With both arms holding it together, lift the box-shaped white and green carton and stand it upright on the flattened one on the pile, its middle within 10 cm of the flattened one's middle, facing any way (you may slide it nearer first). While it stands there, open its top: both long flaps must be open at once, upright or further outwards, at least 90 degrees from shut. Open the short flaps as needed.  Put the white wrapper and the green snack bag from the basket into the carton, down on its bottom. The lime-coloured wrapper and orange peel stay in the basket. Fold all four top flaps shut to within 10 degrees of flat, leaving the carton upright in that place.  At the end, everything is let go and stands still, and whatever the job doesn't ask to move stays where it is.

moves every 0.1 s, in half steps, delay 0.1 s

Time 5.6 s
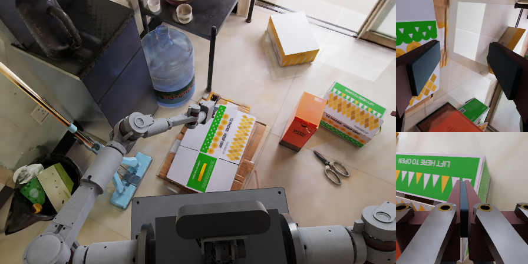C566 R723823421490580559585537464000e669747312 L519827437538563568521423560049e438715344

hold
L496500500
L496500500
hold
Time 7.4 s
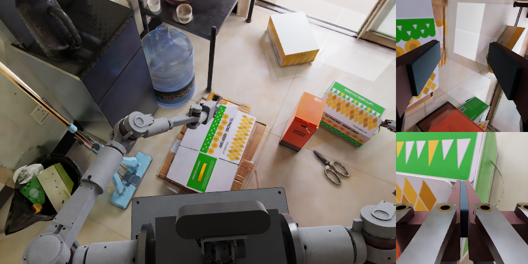C566 R714840416485580557583542463000e666752309 L519827437538563568521423560049e438714344

R480478497501496510500
R481476489499496512500
R481470481495498514500
R480470474493498516500
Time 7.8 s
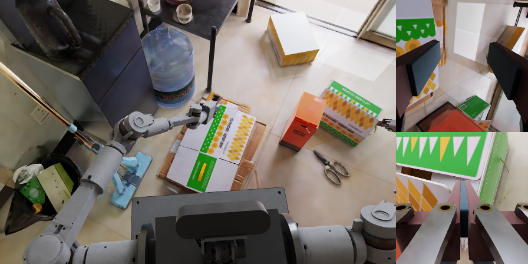C566 R708836415476579556580549465000e667751310 L519827437538563568521423560049e438714344

R476474468487498517500
R474476466481500517500
R474480470479500514500
R472486472479500514500
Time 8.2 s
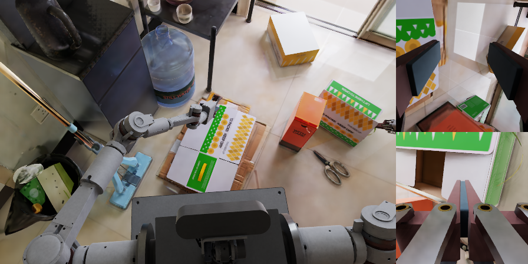C566 R702830408465581547573555460000e669748310 L519827437538563568521423560049e438714344

R492462475490494505500
R510442475498488498500
R524428474502482494500
R530418474507476490500
